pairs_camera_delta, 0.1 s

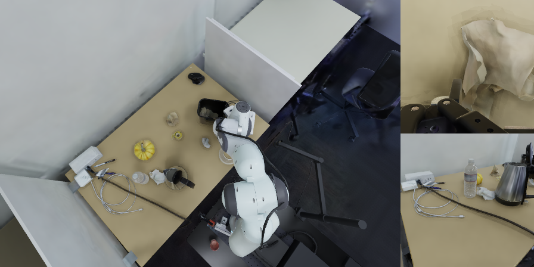R 200 -16 1286, 0 33 94, -20 92 -32, 84. Camera 1300, -1 -30 -95

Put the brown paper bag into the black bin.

position x=+1 y=+3 z=+18 rotation rx=+1.2 ry=+0.7 rz=+0.8
